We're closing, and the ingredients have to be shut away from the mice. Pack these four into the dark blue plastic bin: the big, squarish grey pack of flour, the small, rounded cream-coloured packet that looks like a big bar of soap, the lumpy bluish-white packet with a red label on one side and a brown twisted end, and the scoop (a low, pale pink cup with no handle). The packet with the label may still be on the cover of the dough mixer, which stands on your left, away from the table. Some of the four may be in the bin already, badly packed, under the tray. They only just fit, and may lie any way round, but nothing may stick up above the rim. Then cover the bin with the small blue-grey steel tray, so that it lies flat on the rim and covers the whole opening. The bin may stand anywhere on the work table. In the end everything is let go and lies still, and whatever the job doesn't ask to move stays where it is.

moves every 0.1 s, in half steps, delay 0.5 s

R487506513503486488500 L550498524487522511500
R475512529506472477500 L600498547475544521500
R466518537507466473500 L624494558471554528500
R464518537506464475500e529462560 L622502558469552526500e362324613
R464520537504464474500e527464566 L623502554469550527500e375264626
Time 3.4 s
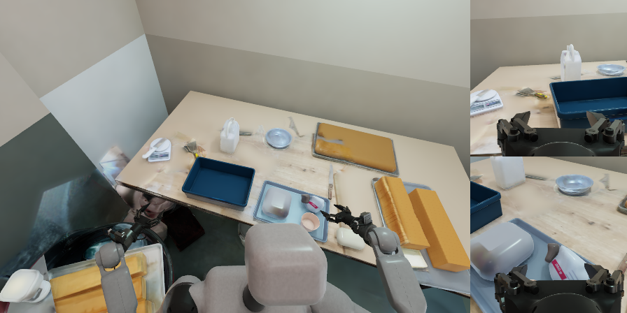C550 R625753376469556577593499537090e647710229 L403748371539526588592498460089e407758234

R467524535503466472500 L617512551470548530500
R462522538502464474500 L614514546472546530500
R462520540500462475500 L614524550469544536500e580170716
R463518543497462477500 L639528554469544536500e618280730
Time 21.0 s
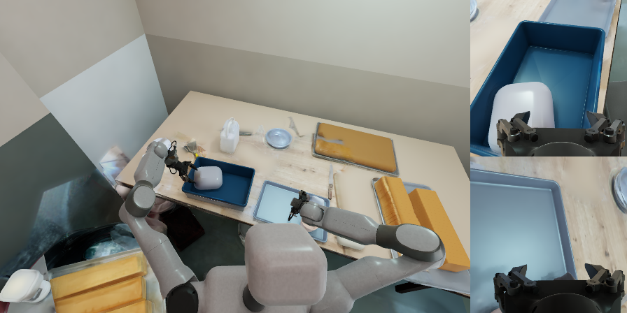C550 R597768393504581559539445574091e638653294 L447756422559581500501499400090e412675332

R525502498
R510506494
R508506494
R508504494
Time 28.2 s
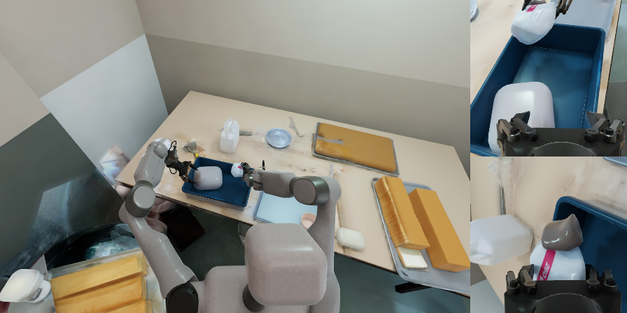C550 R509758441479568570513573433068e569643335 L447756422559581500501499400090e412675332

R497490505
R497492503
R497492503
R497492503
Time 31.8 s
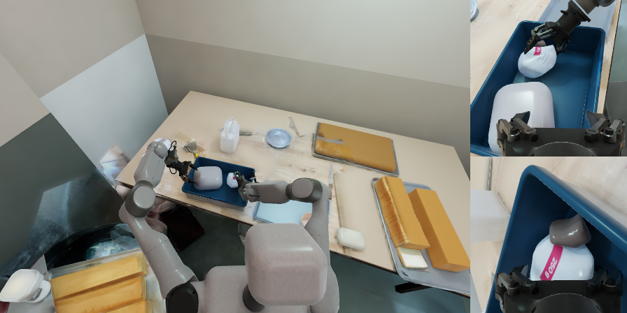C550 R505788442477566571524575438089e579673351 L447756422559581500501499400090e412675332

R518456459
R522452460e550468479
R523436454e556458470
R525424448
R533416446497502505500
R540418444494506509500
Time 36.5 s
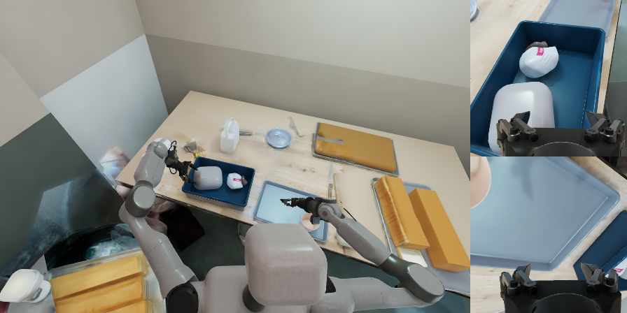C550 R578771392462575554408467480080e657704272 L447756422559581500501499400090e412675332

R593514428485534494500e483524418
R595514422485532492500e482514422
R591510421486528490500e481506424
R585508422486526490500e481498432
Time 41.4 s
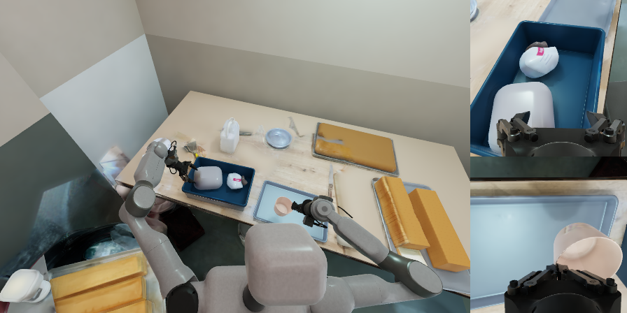C550 R576767382481590540407470522004e654698287 L447756422559581500501499400090e412675332

R354484550502488492497
R354484550504488491497
R353482547506490491497
R360484543506492491497
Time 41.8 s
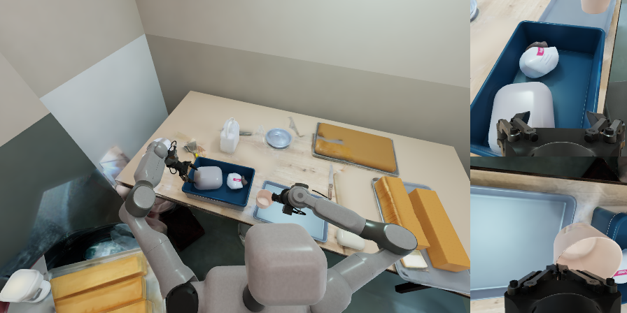C550 R553765391479590538405472514004e644689312 L447756422559581500501499400090e412675332

R365486540508492492497
R396490529506492493497
R428492518503494497497e427474524
R465494508e463478508
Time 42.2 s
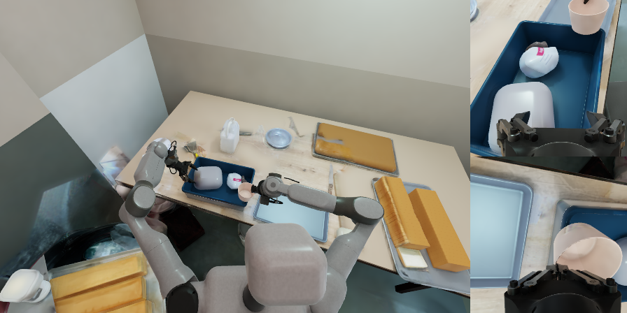C550 R524761403482590539403478508004e621682336 L447756422559581500501499400090e412675332

R487492503
R494496499
R496496499
R497496497
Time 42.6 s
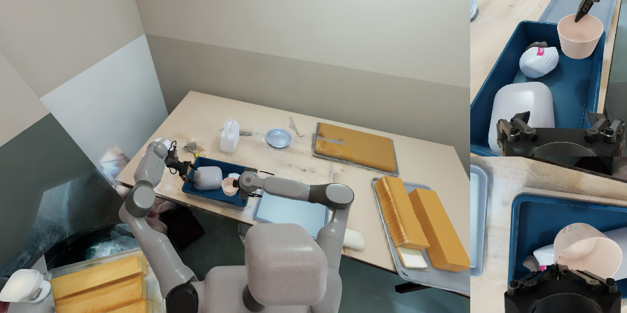C550 R505760410485590541402481504004e602678347 L447756422559581500501499400090e412675332

R496498499
R499498498
R499500498
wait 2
R497530505
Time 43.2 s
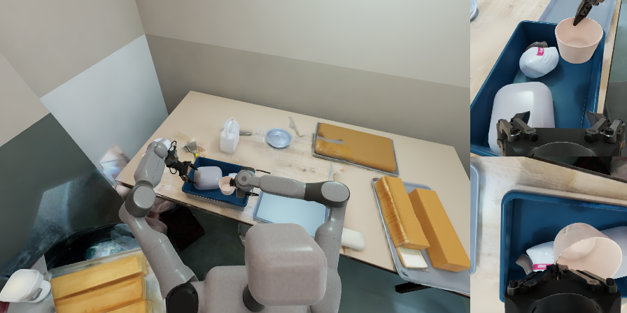C550 R503759411485590542402482504004e599677348 L447756422559581500501499400090e412675332

R496562509
R501586506
R501588502
R502582500
R500580498
R500570498
R500560498
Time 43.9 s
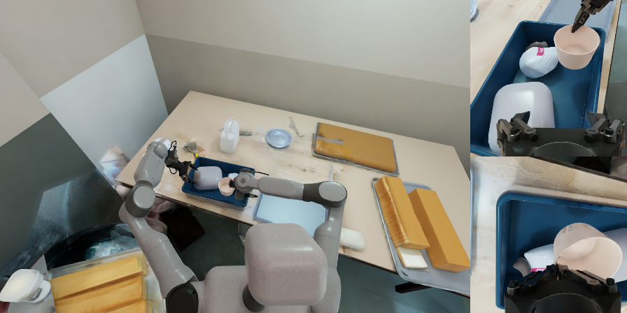C550 R502768412484589542402481503004e598680349 L447756422559581500501499400090e412675332

R502544500
R502534500
R502524500
R500516500
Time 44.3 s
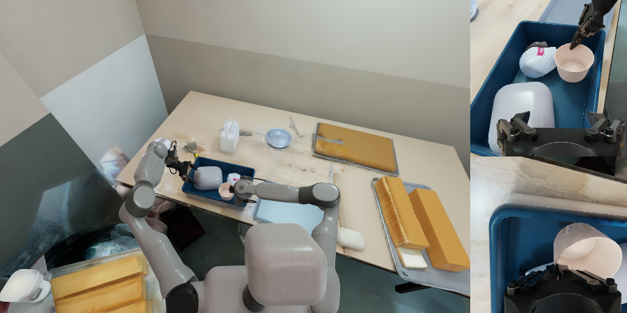C550 R502781412484589542402481503004e596686351 L447756422559581500501499400090e412675332

R500508500502500499521
R500504502502500499521
R500504498500498500517
R500504498500498500505
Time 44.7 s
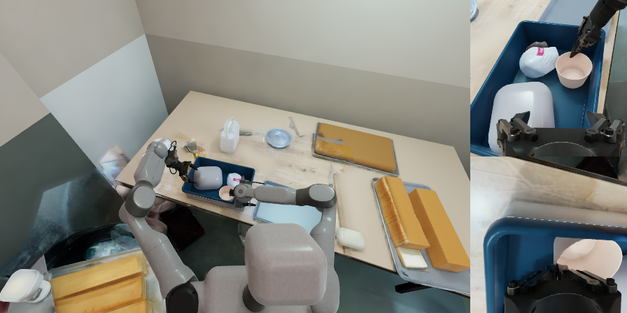C550 R503789412485590542402481504004e595690352 L447756422559581500501499400090e412675332

R502504500
R504504501
hold
hold
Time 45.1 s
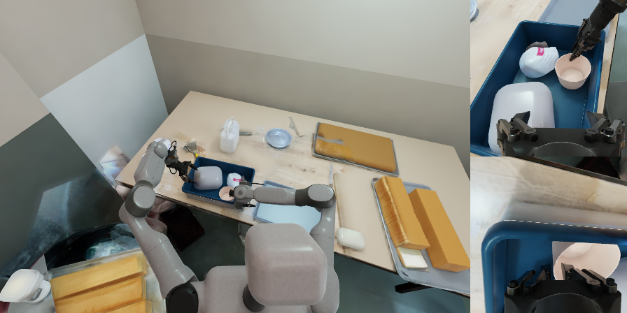C550 R502790412485589543402481503023e595691352 L447756422559581500501499400090e412675332

hold
hold
hold
R503478488
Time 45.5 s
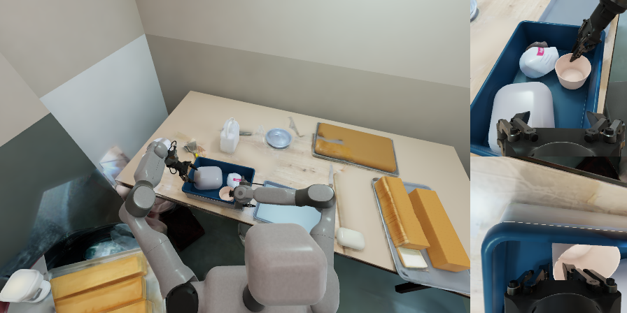C550 R503790412485589543402482503023e595690352 L447756422559581500501499400090e412675332

R506456477
R506428465
R508414459
R515406454
R524404452
R557428458506502499507
R586452465511502498507
R620482469511504496514
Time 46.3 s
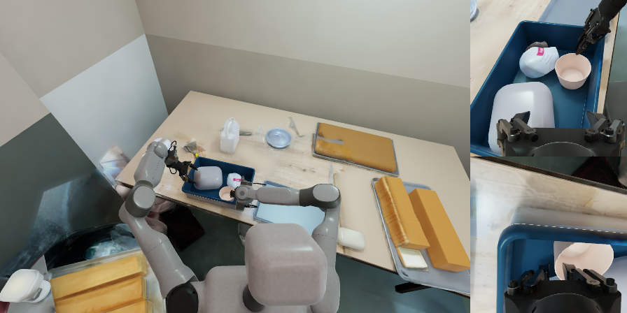C550 R505780405485590542402482503023e600685349 L447756422559581500501499400090e412675332

R638496473513504499510
R646506473513506499515
R649508470513506499510
R646508467509508498513
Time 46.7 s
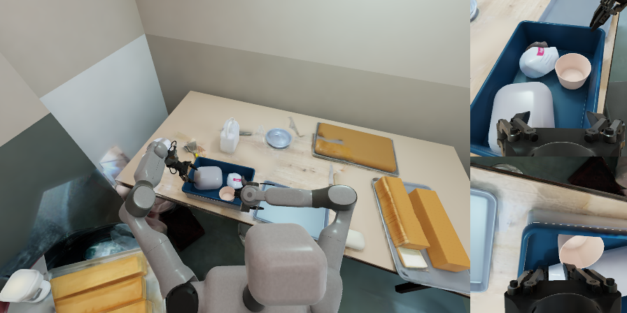C550 R514766396486588545402483502028e612679342 L447756422559581500501499400090e412675332

R645512461505510497508e600538364
R641512460503512497510
R641514453500512498506
R641514453500514498509
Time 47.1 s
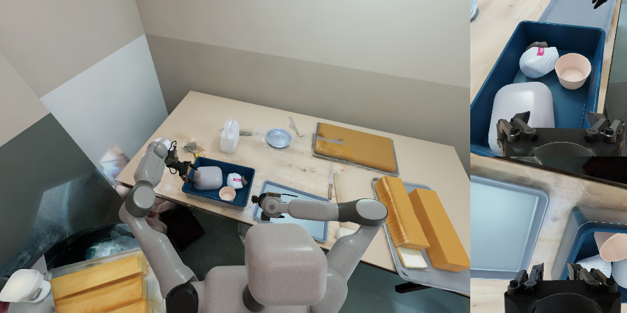C550 R541766392488583554401485502045e633681324 L447756422559581500501499400090e412675332

R641516453500516500506
R639516453500516500509
R641516453500516500506
R639514453500516500509
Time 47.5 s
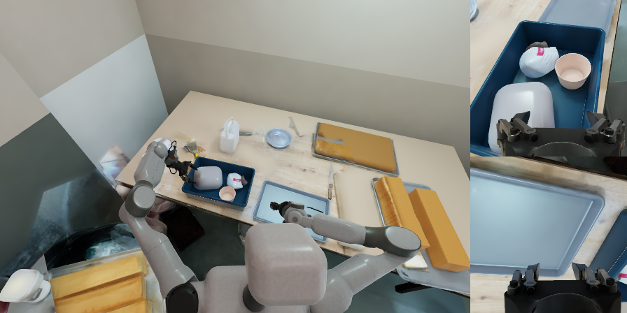C550 R569769384494582557401489506056e650691297 L447756422559581500501499400090e412675332

R642514456502516500506
R646518459500516500508
R648522457496516499505e462510394
R646524465490512500500e481462432
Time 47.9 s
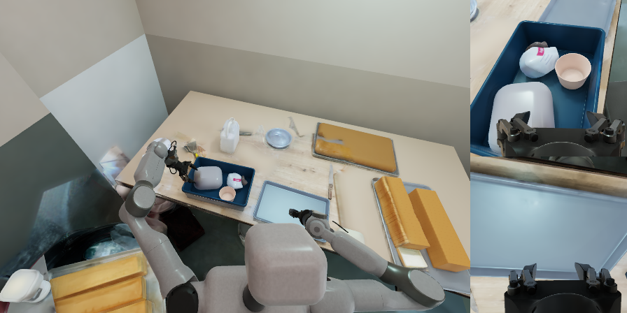C550 R595773375501583556401492513065e655707265 L447756422559581500501499400090e412675332

R650530466484508498500
R653530473482508498500
R653532471480506497500
R642532474480504497500e511386531
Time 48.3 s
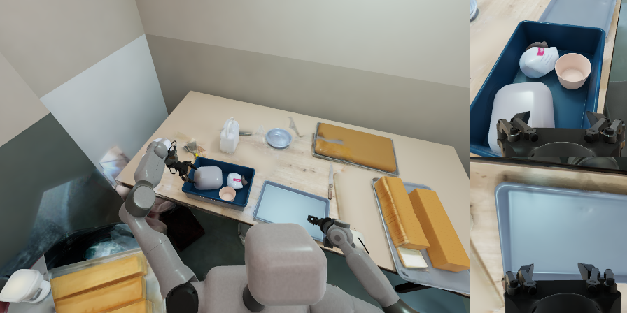C550 R621775367505583556402493519073e650716240 L447756422559581500501499400090e412675332

R634532472480504497500
R597526480486502499500
R567518487490502500500
R530510497e504476519
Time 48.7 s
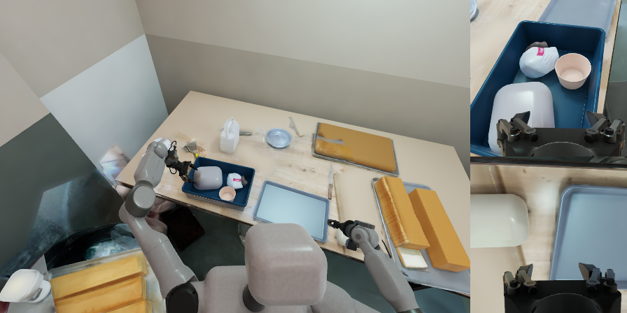C550 R649780362506588547403494523074e649702234 L447756422559581500501499400090e412675332

R510504500
R497502503
R497500505
R497500505
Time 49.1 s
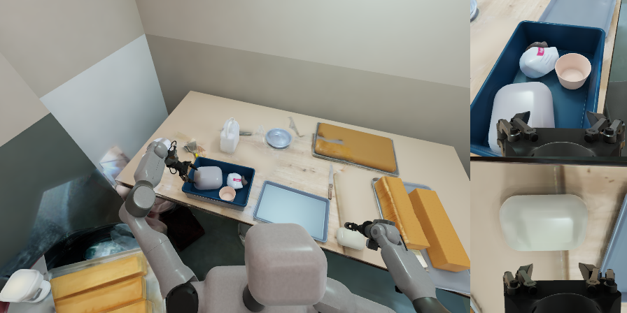C550 R669785358507592539403497526074e651688239 L447756422559581500501499400090e412675332

R497498505
R497498503
hold
hold
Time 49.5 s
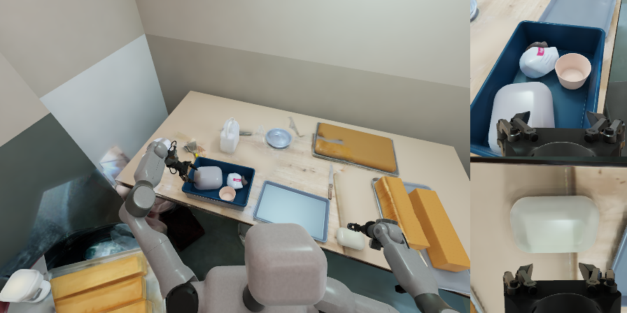C550 R671785358508592537403498526074e651686241 L447756422559581500501499400090e412675332

hold
R505532514496500501500
R510562525493500502500
R508572527493500502500
R507566522494500501500e514504561
R504546507496504501500e507492541
R501536488496506501500
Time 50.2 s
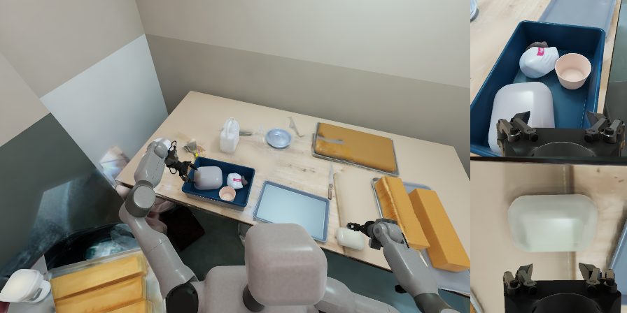C550 R671786359508593537403497526074e652687244 L447756422559581500501499400090e412675332

R502518467498512500500
R498508456498518500500
R495506443498520501500
R497504442498522501500e487462476
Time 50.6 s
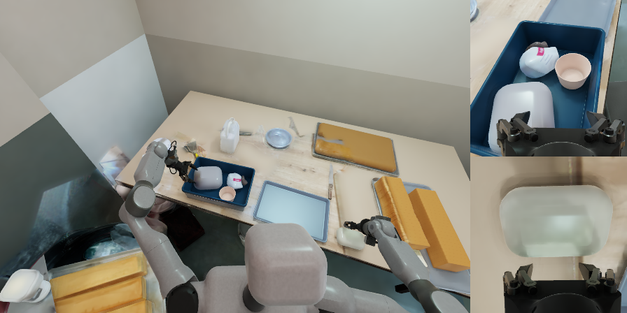C550 R673797364507594534404497527074e654689251 L447756422559581500501499400090e412675332

R498504438498524500500e487460478
R499506436496524499500
R498506438496522501500
R497506442496520501500
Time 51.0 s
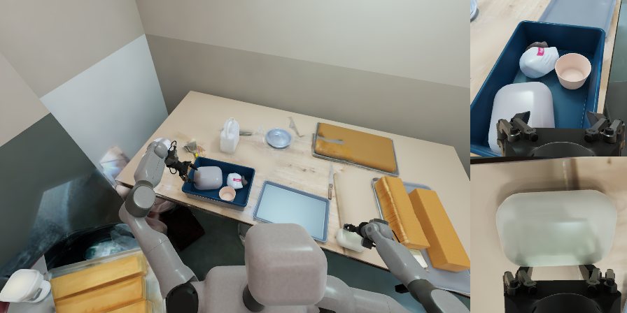C550 R673800359510594533407497537074e654686251 L447756422559581500501499400090e412675332

R499504454498516500500
R496504466498510500500
R497504479
R497504487
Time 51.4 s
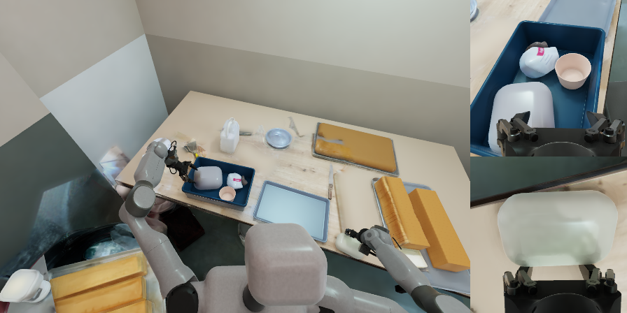C550 R673800349516594531416497554074e652680246 L447756422559581500501499400090e412675332

R498504491
R498504491
R498504491
R499504494
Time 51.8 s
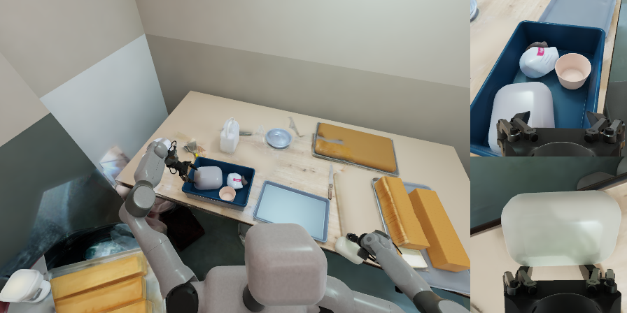C550 R673800343519594529420497560074e650678244 L447756422559581500501499400090e412675332

R499502496
R499502496
R499502496
hold
hold
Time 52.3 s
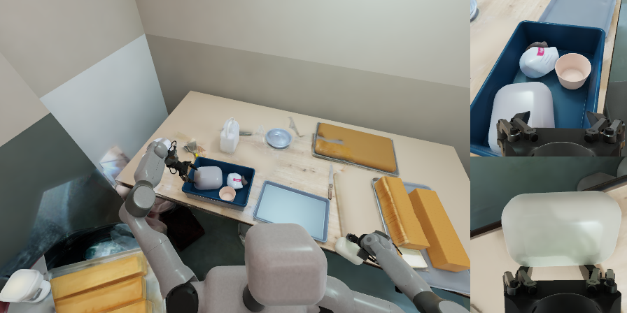C550 R672800343519594529420497560074e650678243 L447756422559581500501499400090e412675332

hold
R503476505
R508452510
R509426513509502504500
R504414507517504508500
R497424479529510517500
R489438460541512526500
R492456432546516532500e419470390
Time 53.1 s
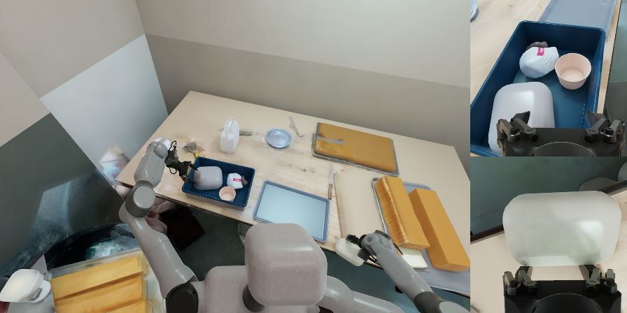C550 R672799341518595526420498560074e649677242 L447756422559581500501499400090e412675332

R491460428549520534500e418486396
R492472422547520536500
R494478429548520538500
R501492436550520539500
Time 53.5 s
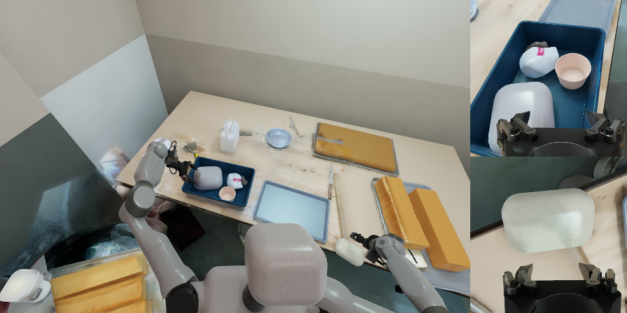C550 R667786338504590542424475560074e641672228 L447756422559581500501499400090e412675332

R501506443551518537500
R502514449549518536500
R501516451548518538500
R503530462547516536500
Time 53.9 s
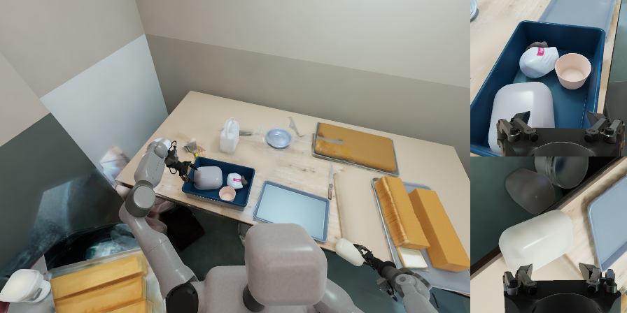C550 R662781327489573567440441554074e629672212 L447756422559581500501499400090e412675332

R507542473545516535500
R507558496538514530500e518628519
R512570511533510524500e520632536
R510554519525506516500
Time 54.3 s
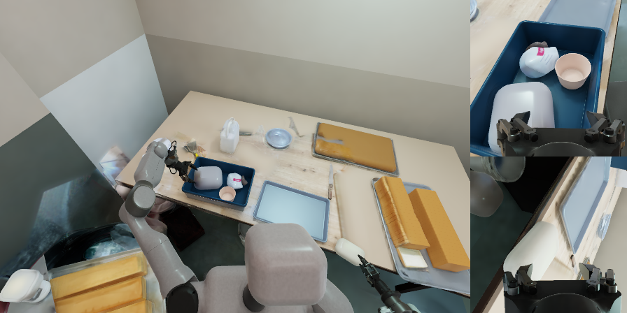C550 R658781314480536591472409529074e623690201 L447756422559581500501499400090e412675332

R510538519517504508500
R509514514510502502500
R508502508
R509494506
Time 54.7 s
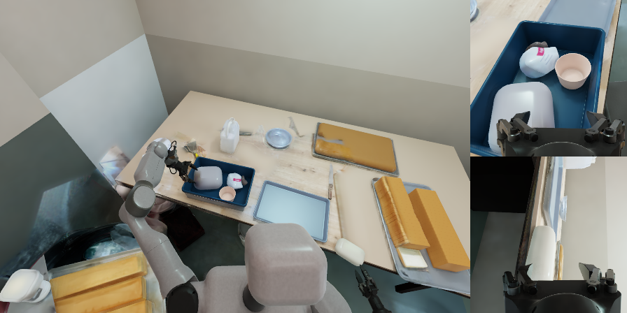C550 R658790310484508598494400507074e623709201 L447756422559581500501499400090e412675332

R507494504
R507494504
R505494503
R505494503
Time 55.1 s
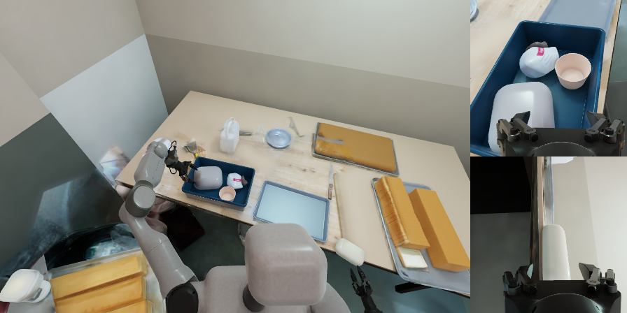C550 R659797312487498599502400498074e624723205 L447756422559581500501499400090e412675332

R503496503
hold
hold
hold
hold
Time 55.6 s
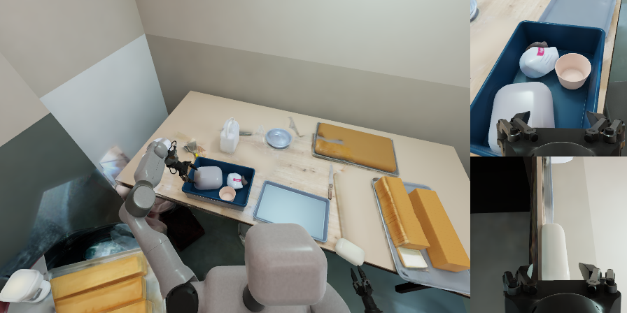C550 R659797312487497599501400497074e624724205 L447756422559581500501499400090e412675332

R499502520
R498504543
R496498550
R495496548
R497496536e521498517
R497496530e522492518
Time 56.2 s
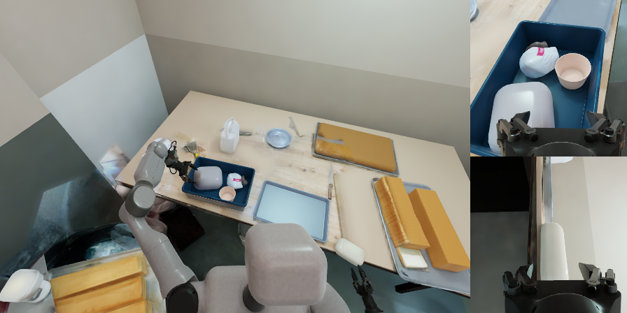C550 R660797313487498599500400498074e625724205 L447756422559581500501499400090e412675332

R491502519
R493502511
R497500505500498502460
R499498504500498500460
